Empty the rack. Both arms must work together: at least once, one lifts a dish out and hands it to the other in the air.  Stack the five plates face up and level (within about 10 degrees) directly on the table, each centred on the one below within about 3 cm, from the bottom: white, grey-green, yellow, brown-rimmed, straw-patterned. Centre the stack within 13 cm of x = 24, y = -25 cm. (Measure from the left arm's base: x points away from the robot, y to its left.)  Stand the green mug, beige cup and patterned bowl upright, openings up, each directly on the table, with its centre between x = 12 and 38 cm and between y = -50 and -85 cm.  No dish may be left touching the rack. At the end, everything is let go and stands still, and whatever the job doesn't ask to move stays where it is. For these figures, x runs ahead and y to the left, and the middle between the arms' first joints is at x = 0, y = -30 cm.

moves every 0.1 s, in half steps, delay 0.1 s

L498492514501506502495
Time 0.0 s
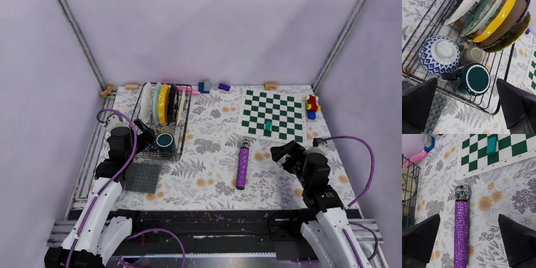C555 R576691362493533594580558485087 L442679375497541591584451525087

L496486529499512503495
L491472555501522506487
L486450578505532511490
L493434574511532510493
L495422578517538512488
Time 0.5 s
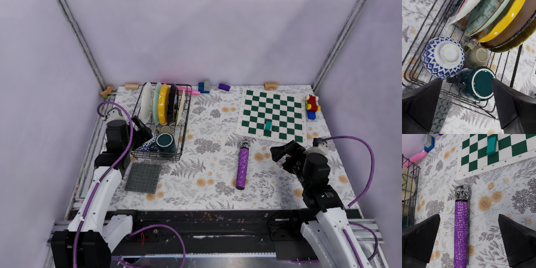C555 R576691362493533594580558485087 L438682383502549587586455523072

L494414576519542511489
L488418577517540512492
L480426580517542512489
L481434573515546513489
L482440564514544511491
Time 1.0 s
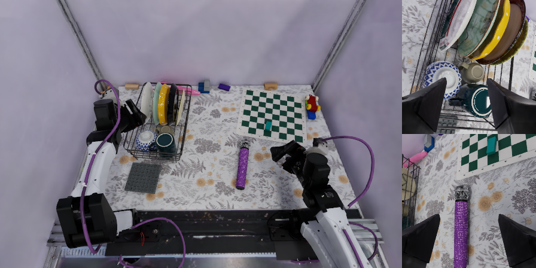C555 R576691362493533594580558485087 L434674397518546587591458504051

L477442564514546511488
L478446561513550509489
L484452550512544507492
L485460552512546507494
L489468547512550506494
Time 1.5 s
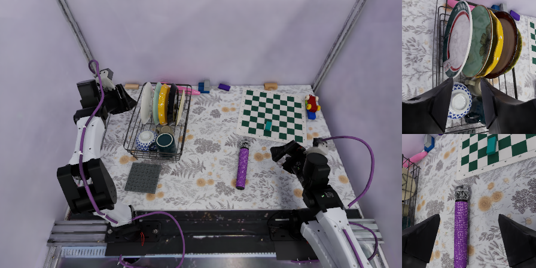C555 R576691362493533594580558485087 L427668410534544583591462483039

L494468538512542506495
L506488531511532504500
L522504514508524503500
L528504518507520501500
L524506522507516501500
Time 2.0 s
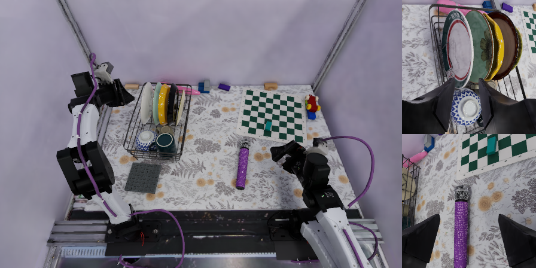C555 R576691362493533594580558485087 L426669416546543578588463469034

L522502523510514502500
L521492521512512501500
L517486518512510503500
L517492516512510501500
L518498516509508500500
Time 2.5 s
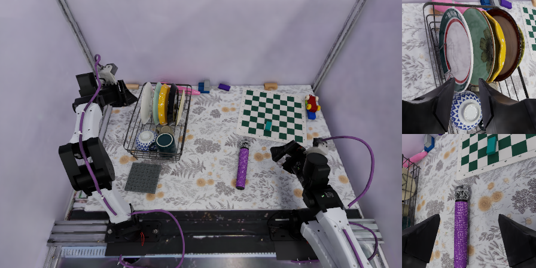C555 R576691362493533594580558485087 L428672419548543576587464466034

L518504516507508501500
L518504514507506501500
L516504510504506500500
L510504506504504500500
L507500506
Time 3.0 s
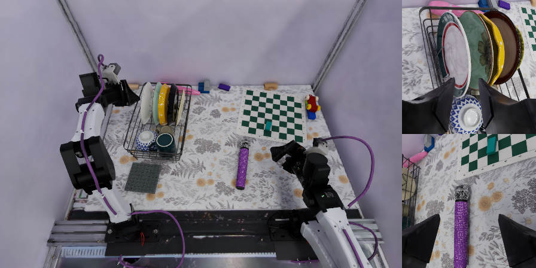C555 R576691362493533594580558485087 L430673420549541576586465463034

L505500506
L506498504
L506498504
L505500502
L504502500
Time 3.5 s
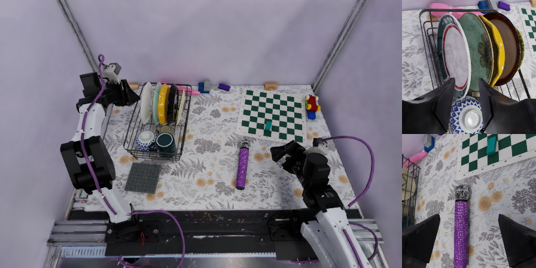C555 R576691362493533594580558485087 L430672421549540577586466462034

L502502499
L502502499
hold
hold
hold
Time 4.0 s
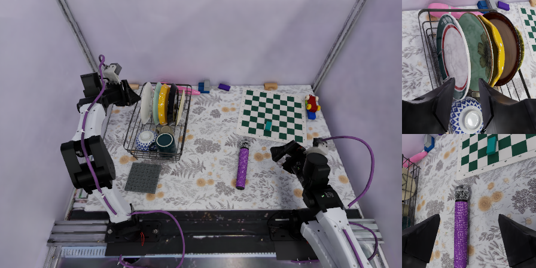C555 R576691362493533594580558485087 L431673421550540577586466462034

hold
L508508503
L514520507
L520530510
L519536513
L519540522
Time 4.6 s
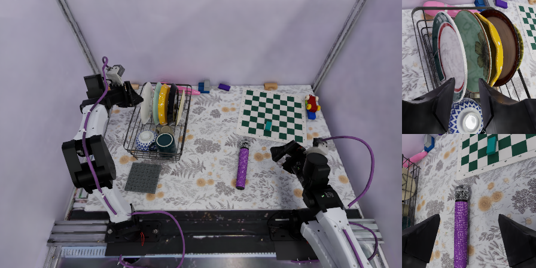C555 R576691362493533594580558485087 L434676421553540575584465460034

L517544527
L514540529501494502500
L508534527501494502500
L499518521503492501500
L492506515504492503500
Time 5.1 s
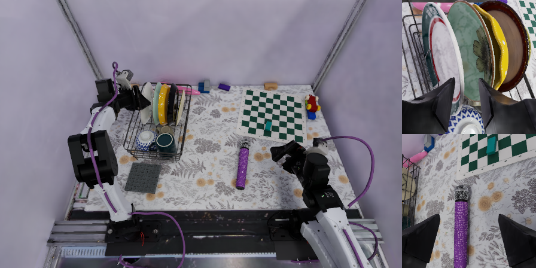C555 R576691362493533594580558485087 L439684424554540574583464458034

L492500511504492503466
L491498509502492504466
L491498509501492502478
L501500502500496500495
L501500502498496501495
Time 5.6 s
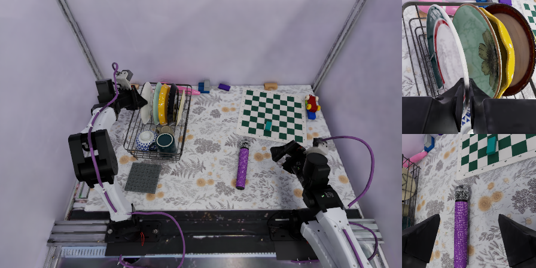C555 R576691362493533594580558485087 L437684425552540576585466460005

L501500502498498501495
L494490501497498495495
L487482502497498488495
L483460501497498484495
L481438502498498481495
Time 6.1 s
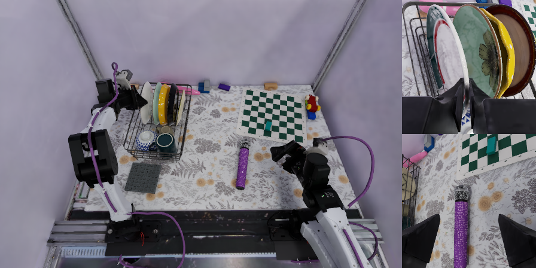C555 R576691362493533594580558485087 L437684426551540576585464462005

L487412502499502485495
L495388498501504488495
L500366500506508490495
L502352499510508493495
L500358496509508496495
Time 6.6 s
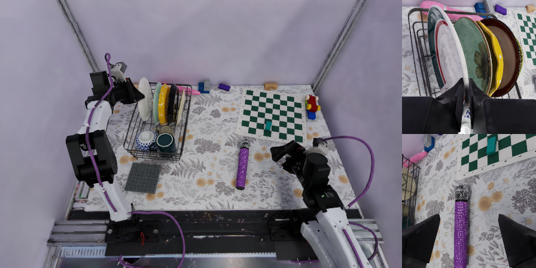C555 R576691362493533594580558485087 L436672427552540576584457466005

L499370494508508498495
L497396493506508499495
L497416493506506499495
L496442491506506499495
L496456491506506499495
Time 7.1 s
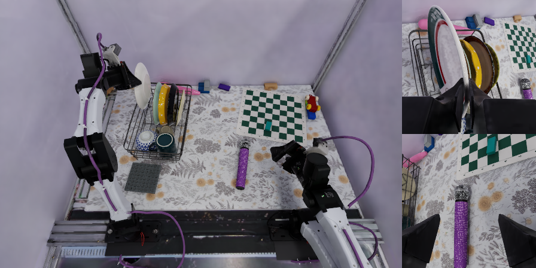C555 R576691362493533594580558485087 L436657427552539576583456465005

L495460494509506500495
L495456498512506501495
L494452501516506501495
L494448501516506501495
L494450501516506501495
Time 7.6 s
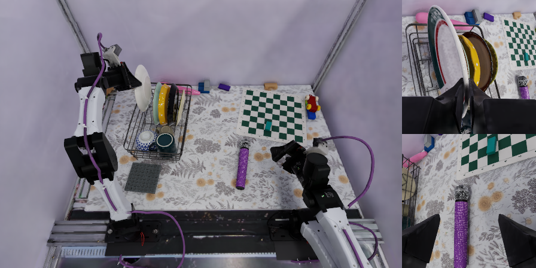C555 R576691362493533594580558485087 L437657426553541574582455466005

L494462501514504502495
L495482498508504503495
hold
hold
hold
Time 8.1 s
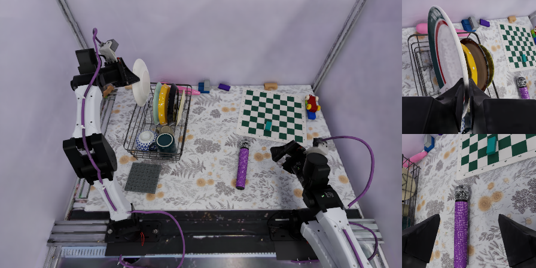C555 R576691362493533594580558485087 L436652426555537575582457461005

hold
hold
L500494482503500505495
L501490464506500513495
L503484437509502524495
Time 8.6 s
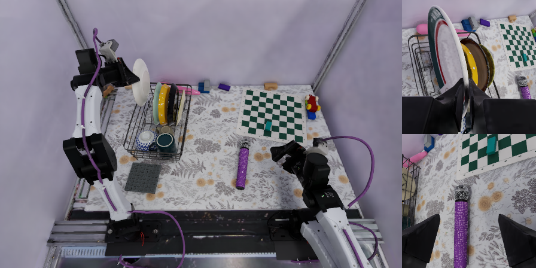C555 R576691362493533594580558485087 L436652426555537575582459460005

L505478412513502532495
L503474417513502532495
L505482413513500538495
L511498415511498541495
L507522430504496536495
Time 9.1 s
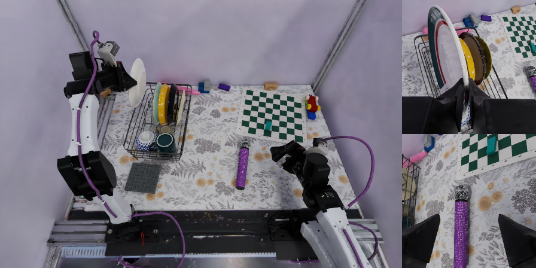C555 R576691362493533594580558485087 L437644411551537578586479454005

L514526427505496538495
L519524427509498542495
L515528438506496537495
L520520435510498540495
L520518435513496542495
